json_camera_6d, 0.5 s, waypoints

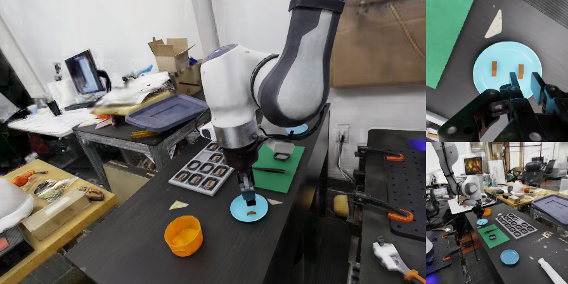R 92 136 545, 24 85 47, -4 49 -87, 22. Camera 450, -22 -86 -47
{"arm": {"position": [0.092, 0.136, 0.545], "rotation": [0.971, -0.190, -0.147, -0.037, 0.486, -0.873], "gripper": 0.022}}

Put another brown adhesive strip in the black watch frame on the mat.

{"arm": {"position": [0.085, 0.149, 0.551], "rotation": [0.974, -0.175, -0.146, -0.044, 0.483, -0.874], "gripper": 0.022}}
